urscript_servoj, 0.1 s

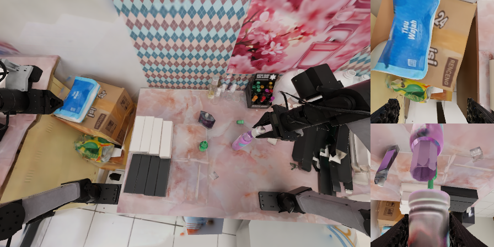R joints 20 83 89 -86 -29 106, 219 -226 242, -3 51 -86, -99 -11 -3, 34. L joints 12 77 99 -85 6 11, 273 441 301, 46 -1 -89, -1 -100 0, 59. Camera 50 -2 712, 37 3 -93, 4 -100 -2
servoj([0.3563, 1.4531, 1.5577, -1.4962, -0.5104, 1.8538]) # right
rq_move(164) # right
servoj([0.2068, 1.3423, 1.7241, -1.4794, 0.1067, 0.1892]) # left
rq_move(95) # left

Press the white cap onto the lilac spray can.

servoj([0.3235, 1.4987, 1.5641, -1.4821, -0.5908, 1.8416]) # right
rq_move(255) # right
rq_move(91) # left
